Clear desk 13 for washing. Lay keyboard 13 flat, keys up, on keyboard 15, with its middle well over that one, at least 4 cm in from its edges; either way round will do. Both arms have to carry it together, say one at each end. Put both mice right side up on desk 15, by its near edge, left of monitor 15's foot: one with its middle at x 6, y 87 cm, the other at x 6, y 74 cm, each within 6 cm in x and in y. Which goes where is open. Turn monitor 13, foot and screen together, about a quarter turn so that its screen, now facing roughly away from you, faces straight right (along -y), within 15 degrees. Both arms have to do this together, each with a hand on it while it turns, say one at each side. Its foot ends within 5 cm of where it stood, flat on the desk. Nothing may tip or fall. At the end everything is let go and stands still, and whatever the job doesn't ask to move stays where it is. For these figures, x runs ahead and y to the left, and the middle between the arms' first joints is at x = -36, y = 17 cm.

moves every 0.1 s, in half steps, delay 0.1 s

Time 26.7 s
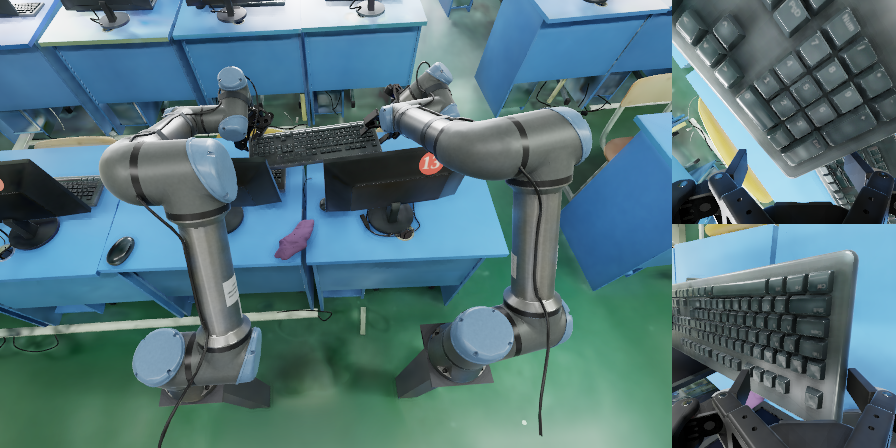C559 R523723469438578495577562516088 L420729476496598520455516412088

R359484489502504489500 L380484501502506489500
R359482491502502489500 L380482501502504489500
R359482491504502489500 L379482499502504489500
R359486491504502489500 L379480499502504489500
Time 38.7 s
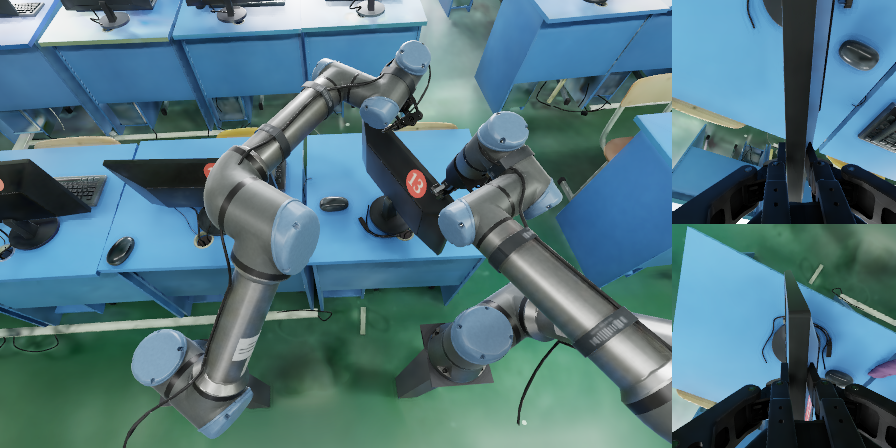C559 R567688384493597525410505456019 L532689454488593536410505456018

R441498480502544500490 L557494517502544500490
R444500485500540500490 L552496511502542500490
R447498489500536500490 L551496508502538500490
R458500495500528500490 L538498504500530500490
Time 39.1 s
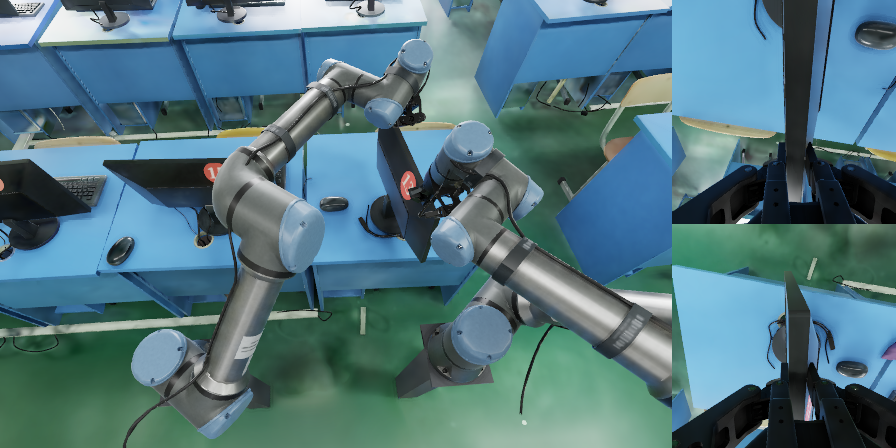C559 R557688380501597526402506481019 L542689457498593537402505481018

R467502497502522500490 L531500502502522500490
R482504500502512502490 L518502500500512500490
R490504502502506502490 L510502500502506500490
R497504503 L504502499
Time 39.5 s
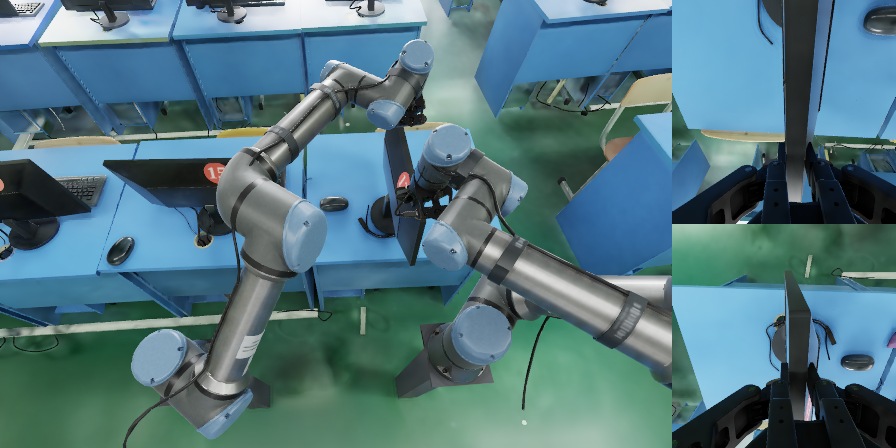C559 R552689379504596526400506494019 L546690457502593537400505494018

hold
L502496500
L502496500
L502496500
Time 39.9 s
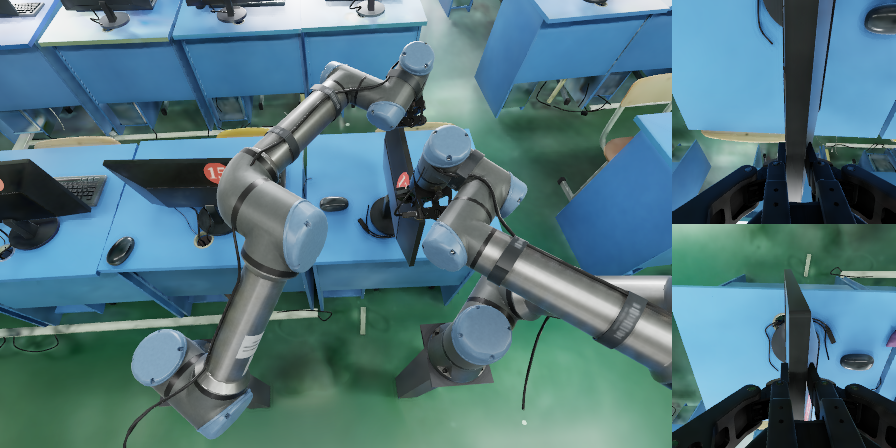C559 R551689380504596526400505494019 L547690457503593538400505494018

L502496500
L500496500
hold
R498502502 L500500500
R498504502 L500502500
R498504502500500500540 L500500498500500498540
R500502500500500500540 L500500498500500500540
R500496500500500498540 L499498496498500500540
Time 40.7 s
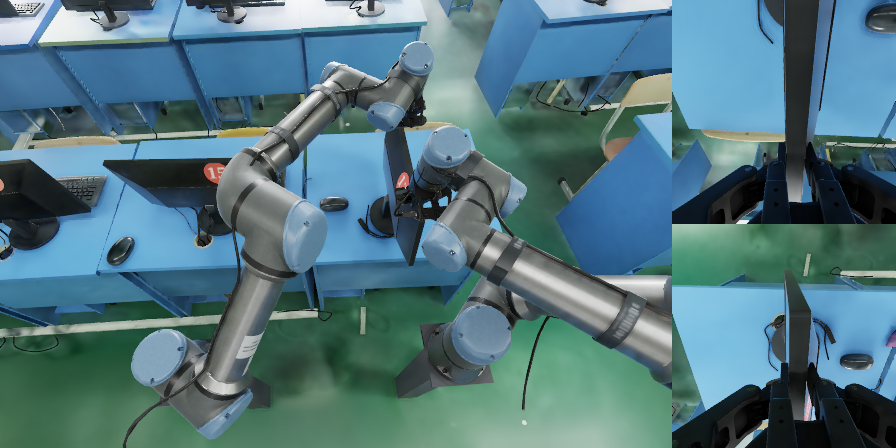C559 R551689380503596527400505494028 L547690457503593538400506494030

R500500500500500500540 L500500500500500500540
R500500500500500500529 L500500500500500500540
R502502498500500500515 L500504502500500500532
L498502500500500502519
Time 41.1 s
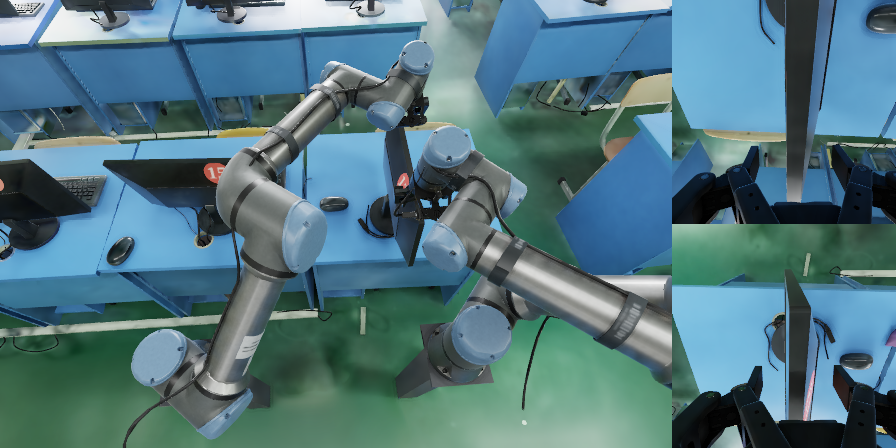C559 R551689380503596527400505494069 L547689457503592538400506494075

L498502500500500500506
L498506500
L498504500
hold
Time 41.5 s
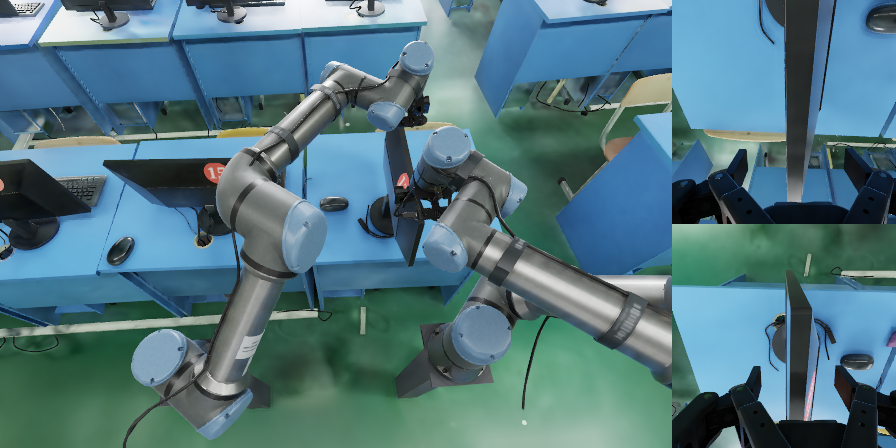C559 R551689379504596527400506494070 L547689457503592538400506495088

hold
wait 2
R500494498500500500518 L499486494
R500488498500500500518 L497470486
R499464496500500502517 L480450476500490498500
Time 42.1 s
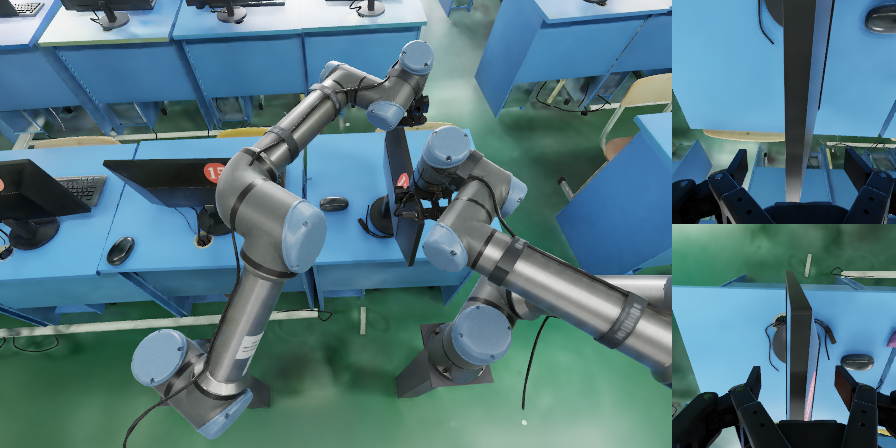C559 R551689379504596526400506494077 L547688457503592538400506494088

R499444494500500502505 L465440469499482496500
R498420492 L429458464496464493500
R498412490 L403478466494452491500
R499426494 L386526465494440491500
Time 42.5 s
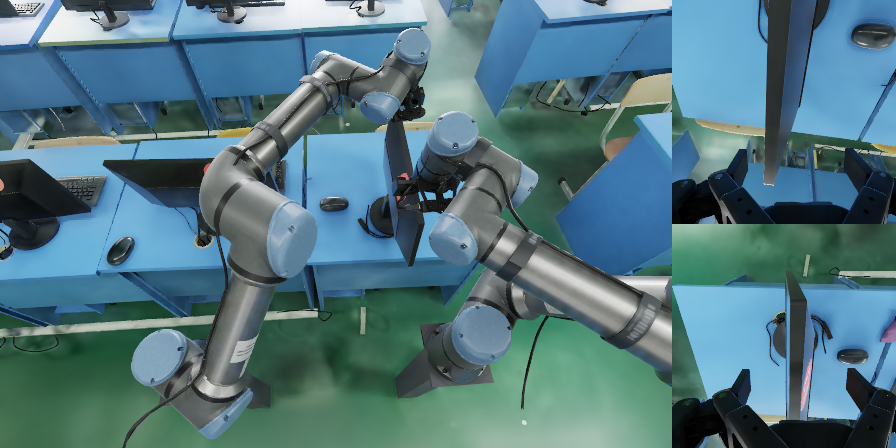C559 R551678378503596526400505494087 L538680451500593537402508480088

R499448496 L387556467494436491500
R502476498 L395598467492436493500
R500490498 L403610468492436493500
L414626469491438496500
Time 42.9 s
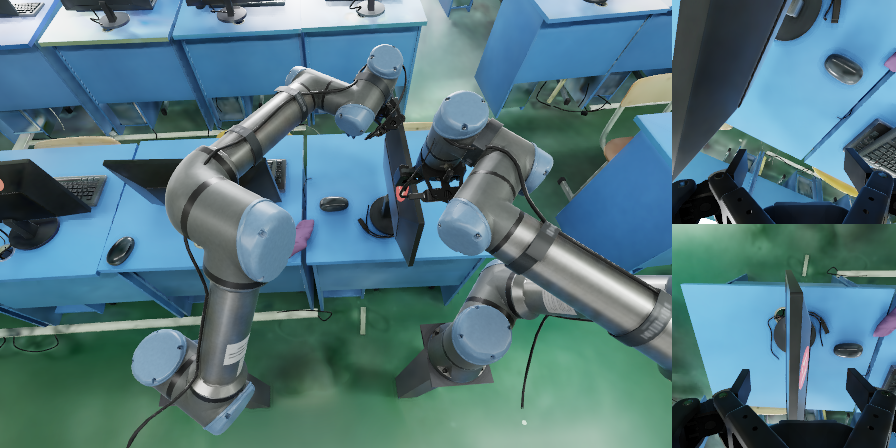C559 R551669377503596526400505494087 L518691445491595531419511443088

L420630470493438495500
L427634473493440497500
L430642470491440498500
L436642471491440498500
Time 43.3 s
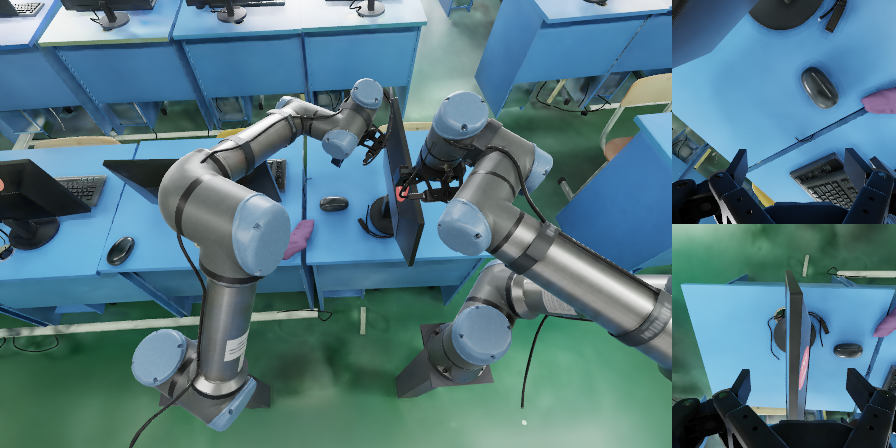C559 R551669377503596526400505494087 L502718439482596520451509413088

L442644469491442498500
L467642472494444501500
L491638475495448503500
L512616481497458503500
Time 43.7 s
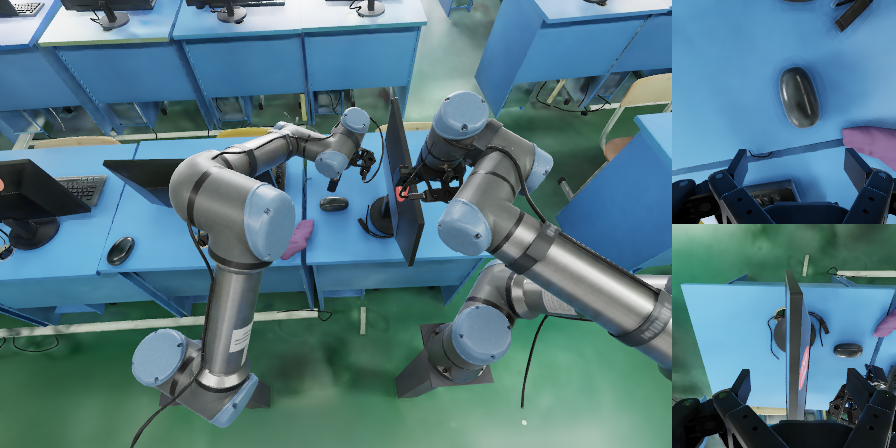C559 R551669377503596526400505494087 L495740435478597510481505402088

L519598486497468503500
L512568491498482502500
L503552495498492502500
L498526498
